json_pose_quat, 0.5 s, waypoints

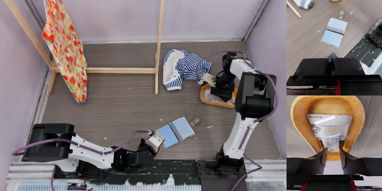R 353 -384 30, 1 2 -100, 96 -27 0, 44. L 89 -30 58, 63 -61 -48, -70 -72 0, 0. Camera -172 0 960, 50 2 -87, 0 -100 -3
{"right": {"position": [0.353, -0.384, 0.030], "rotation": [0.006, -0.797, -0.604, -0.010], "gripper": 0.044}, "left": {"position": [0.089, -0.030, 0.058], "rotation": [0.193, 0.796, -0.322, 0.475], "gripper": 0.000}}

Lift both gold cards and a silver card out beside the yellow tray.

{"right": {"position": [0.355, -0.385, 0.031], "rotation": [-0.002, -0.797, -0.604, -0.012], "gripper": 0.043}, "left": {"position": [0.089, -0.029, 0.057], "rotation": [0.194, 0.795, -0.325, 0.474]}}
